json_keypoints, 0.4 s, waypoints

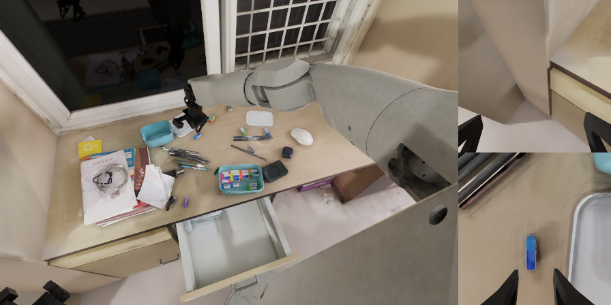R 663 -479 58, 3 13 -99, 96 -26 0, 31. L 607 271 153, 80 5 -60, -3 -99 -12, 89. Base. Head -57 57. Camera 183 -18 866, 29 -45 -84, -84 -55 0
{"right": {"points": [659.3, -494.4, 177.1, 638.5, -471.9, 58.2, 688.0, -485.4, 58.1]}, "left": {"points": [511.4, 264.7, 225.8, 605.5, 216.8, 146.9, 608.4, 324.9, 160.0]}, "base": [0.0, 0.0, 0.000], "head": [-0.990, 1.003]}

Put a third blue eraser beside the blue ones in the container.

{"right": {"points": [655.7, -495.8, 169.8, 634.2, -473.5, 51.1, 683.6, -486.8, 50.7]}, "left": {"points": [511.4, 264.7, 225.9, 605.5, 216.8, 147.0, 608.5, 324.9, 160.1]}, "base": [-0.1, 0.1, 0.000]}
